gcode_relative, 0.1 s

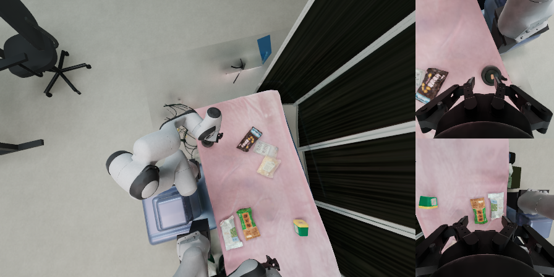R 321 -249 314, -2 0 -100, -100 0 2, 85. L 203 439 163, -5 -20 -98, -94 33 -3, 50. Camera 140 240 1273, 3 18 -98, 99 -17 0

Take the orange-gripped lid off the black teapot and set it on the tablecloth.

T2 G91 G1 X-2.2 Y1.8 Z-2.7 A-0.1 B-0.2 C0.2 S50.1
